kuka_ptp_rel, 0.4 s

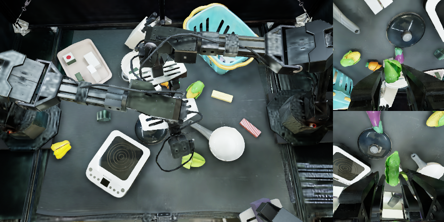R joints -8 27 -26 10 93 67, 17 5 172, -17 -5 -98, 27 -96 0, 48. L joints -10 32 -26 15 92 61, -20 -7 146, 28 8 -96, -31 95 0, 30. Camera -267 -10 806, 36 0 -93, -2 -100 -1

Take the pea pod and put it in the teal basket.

R: PTP_REL {A1 0.48, A2 0.21, A3 4.39, A4 0.03, A5 -4.64, A6 -0.27}
R: GRIP(46.6)
L: GRIP(0.0)
